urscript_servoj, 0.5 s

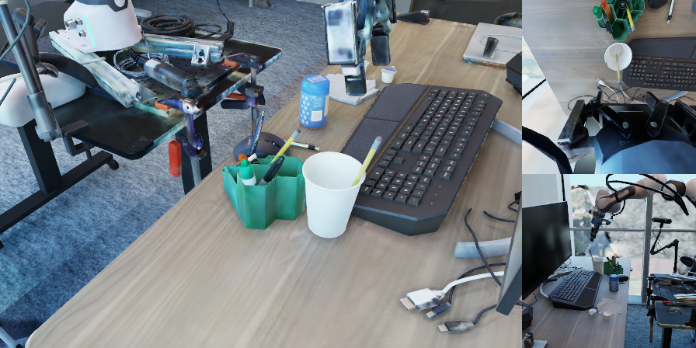R joints -15 42 -5 -73 11 129 -28, 767 -240 252, 25 2 -97, -7 100 1, 88. Camera 914 -705 476, -43 66 -61, 84 54 0
servoj([-0.2660, 0.7335, -0.0892, -1.2822, 0.1854, 2.2467, -0.4962])
rq_move(0)

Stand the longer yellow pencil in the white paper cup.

servoj([-0.2647, 0.7412, -0.0897, -1.2716, 0.1851, 2.2501, -0.4950])
